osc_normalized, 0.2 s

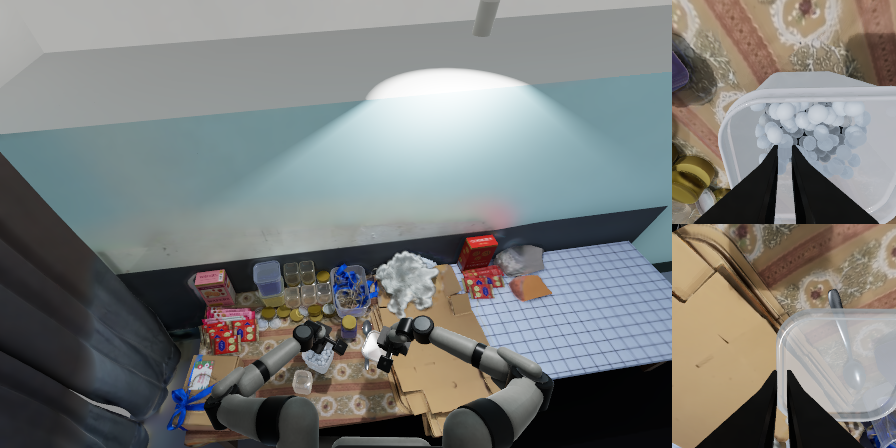R 386 -95 136, -2 0 -100, 44 90 -1, 7. L 428 165 77, 0 0 -100, -89 45 0, 11. Camera -80 65 1283, 68 3 -73, 1 -100 -3

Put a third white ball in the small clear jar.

[0.000, 0.000, 0.000, 0.000, 0.000, 0.000, 1.00, -0.003, 0.000, 0.111, 0.000, 0.000, 0.000, 0.89]
